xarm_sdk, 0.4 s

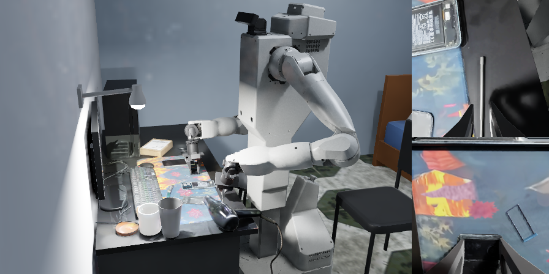R 385 -59 18, 0 24 -97, 98 -17 -4, 35. L 334 204 34, -4 -55 -84, -94 31 -16, 16. Camera 950 1706 879, -31 -89 -34, -94 33 0
right.set_servo_cartesian([384.6, -58.9, 18.2, -177.6, -14.0, 79.5])
right.set_gripper_position(331)
left.set_servo_cartesian([333.8, 204.1, 33.9, -169.2, -31.7, -114.1])
left.set_gripper_position(156)

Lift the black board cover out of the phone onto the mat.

right.set_servo_cartesian([384.7, -59.1, 18.2, -177.7, -14.0, 79.5])
right.set_gripper_position(529)
left.set_servo_cartesian([334.5, 202.4, 28.4, -169.1, -31.8, -114.6])
